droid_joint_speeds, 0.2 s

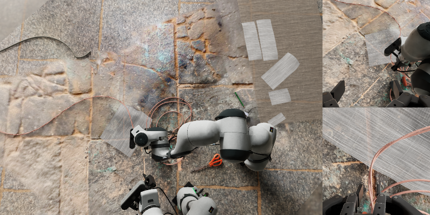R joints 21 32 20 -112 -14 140 7, 466 148 41, -2 1 -100, 67 -75 -2, 29. L joints 3 -65 8 -159 3 123 6, 347 302 403, 49 -1 -87, 0 -100 2, 89. Camera 430 56 1329, 9 -10 -99, -73 -69 0

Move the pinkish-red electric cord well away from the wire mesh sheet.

[-0.02, 0.00, 0.01, 0.00, -0.03, 0.00, 0.02, 0.68, 0.00, 0.00, 0.00, 0.00, 0.00, 0.00, 0.00, 0.00]
